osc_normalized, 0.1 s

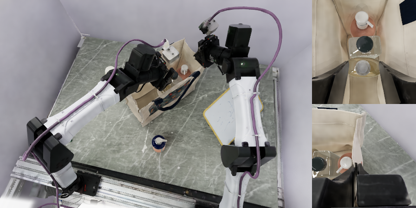R 581 -88 244, 55 68 -49, 78 -63 0, 5. L 480 15 214, 63 -55 -54, -67 -75 -1, 55. Camera 127 -34 811, 35 10 -93, 22 -98 -2

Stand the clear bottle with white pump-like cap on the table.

[0.000, 0.000, 0.000, 0.000, 0.000, 0.000, 1.00, -0.009, 0.003, -0.047, 0.006, 0.011, -0.001, -0.17]
